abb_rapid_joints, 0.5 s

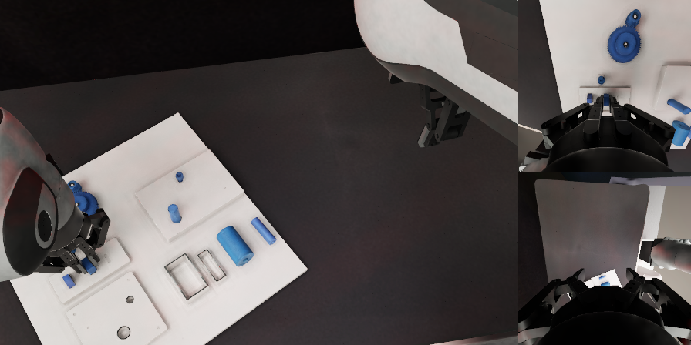R joints 0 -40 0 -152 -1 113 44, 339 -252 316, 2 -1 -100, -100 -3 -2, 85. L joints 34 5 -40 -161 -4 162 -72, 355 194 41, -6 -7 -100, 42 -91 4, 11. Camera 1 -6 797, 51 -10 -85, -20 -98 0
T_ROB_R: MoveAbsJ [0.4,-40.5,-0.1,-152.3,-1.0,113.3,43.9], vmax, fine, tool0;
T_ROB_R: g_MoveTo 84.9;
T_ROB_L: MoveAbsJ [33.5,5.4,-39.8,-161.0,-3.9,162.5,-72.1], vmax, fine, tool0;
T_ROB_L: g_MoveTo 11.3;

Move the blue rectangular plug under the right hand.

T_ROB_R: g_MoveTo 85.0;
T_ROB_L: MoveAbsJ [30.1,6.1,-36.9,-161.1,4.9,162.7,-81.7], vmax, fine, tool0;
T_ROB_L: g_MoveTo 0.2;
